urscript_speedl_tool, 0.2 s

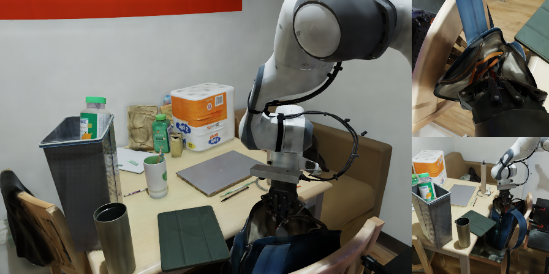R 191 549 654, -12 93 -36, -78 13 61, 9. Camera 612, -1 37 93, 100 4 0

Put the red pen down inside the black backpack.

speedl(in_tool([-0.023, -0.007, 0.056, -0.01, -0.01, 0.00]), a=5)
rq_move(254)
